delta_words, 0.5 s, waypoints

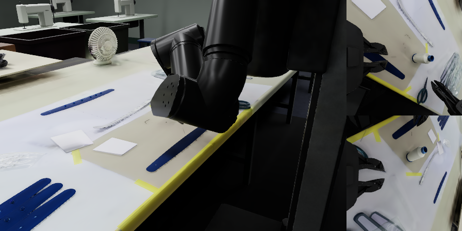R 167 414 1245, -53 84 -9, -17 0 99, 26. L 44 411 926, -7 85 53, 99 1 12, 19. Camera 461, 0 39 92, 100 0 0

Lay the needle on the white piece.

R right 129 up 3 near 3 cw 18 tipright 3 close 1 L right 2 up 1 tipaway 0 close 1
